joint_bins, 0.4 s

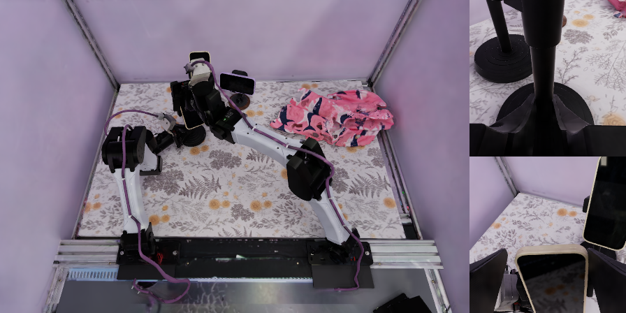R joints 51 128 115 5 20 13, 455 178 275, 85 51 -11, 49 -85 -19, 86. L joints 3 133 48 89 51 -4, 468 204 50, 67 -75 2, -75 -67 -1, 16. Camera -185 -8 955, 50 3 -87, 1 -100 -3

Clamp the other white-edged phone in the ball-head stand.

130 113 112 130 131 129 255 128 128 128 128 128 128 0
